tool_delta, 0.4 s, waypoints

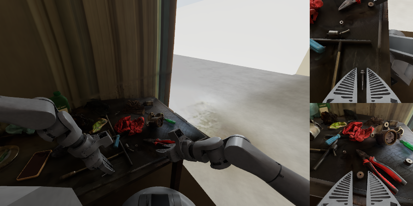R 35 545 488, -49 64 60, 77 0 63, 39. L -215 565 386, 28 94 19, 56 0 -83, 24. Base. Camera 584, 0 47 89, 100 0 0

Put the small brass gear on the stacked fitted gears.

R500500500500500500502 L509503480500483498501 B500500500
